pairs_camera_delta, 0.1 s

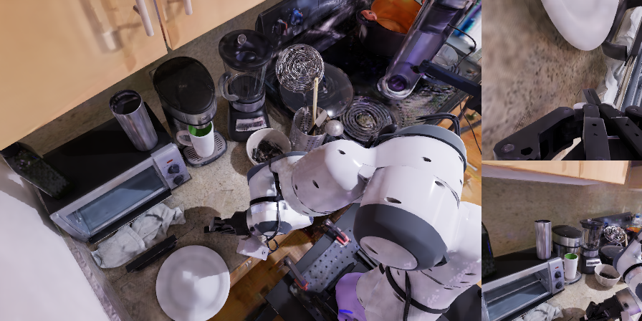R -104 219 979, -83 26 49, -55 -38 -74, 0. Camera 1006, 0 -46 -89

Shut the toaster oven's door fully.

position x=-2 y=+0 z=+3 rotation rx=+0.1 ry=+0.1 rz=+0.1
